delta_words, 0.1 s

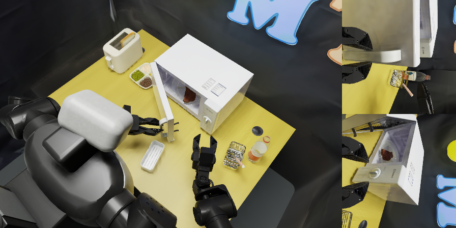R 142 965 450, 17 34 92, 98 0 -18, 41. L -54 1042 535, 93 35 7, 8 0 -100, 23. Camera 1194, -1 86 50, 100 1 0

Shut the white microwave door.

R right 0 tipaway 0 close 1 L right 16 up 1 away 4 ccw 2 close 23
